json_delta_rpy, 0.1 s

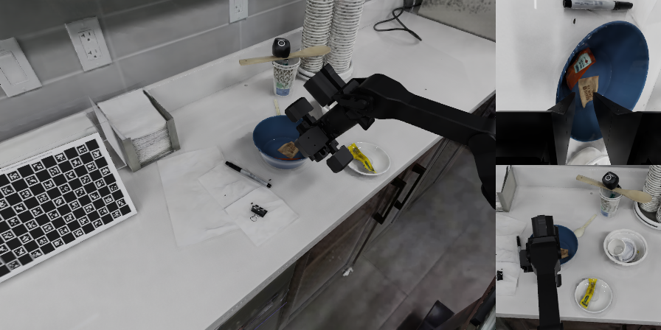R 558 110 70, 49 6 -87, 86 12 49, 22. Camera 210 570 605, 53 -43 -74, -62 -78 1

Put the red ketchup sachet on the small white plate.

{"arm": {"position": {"x": -0.5, "y": -0.2, "z": -1.0}, "rotation": {"roll": -0.2, "pitch": 0.1, "yaw": 0.1}, "grip": 0.26}}
